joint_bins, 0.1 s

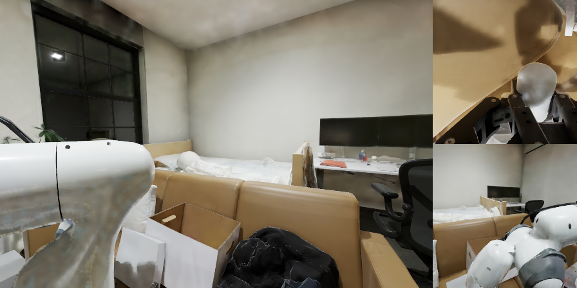R joints 65 95 -8 -56 -30 174 62, 356 637 11, 32 26 -91, -59 81 3, 26. Camera -121 -304 721, 90 44 -8, 44 -90 -1

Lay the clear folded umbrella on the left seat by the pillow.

128 128 128 127 128 128 128 0
